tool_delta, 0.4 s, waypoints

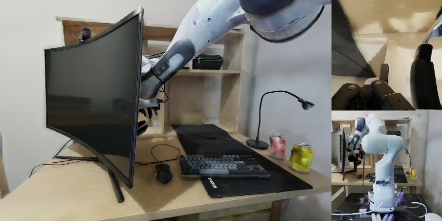R -84 153 739, 17 79 59, -98 15 9, 60. Camera 367, 0 18 98, 100 -1 0

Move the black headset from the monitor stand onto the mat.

R490504502502495499455
